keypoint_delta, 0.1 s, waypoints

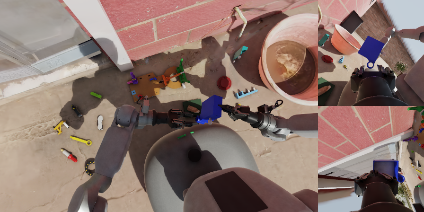R 240 765 43, -92 -25 30, -33 90 -28, 3. L 156 843 -13, 99 10 -5, 5 -75 -66, 49. Camera 1142, 0 100 5, 100 0 0

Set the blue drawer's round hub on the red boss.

R500500500498505499501497501 L507500499500497498500503504
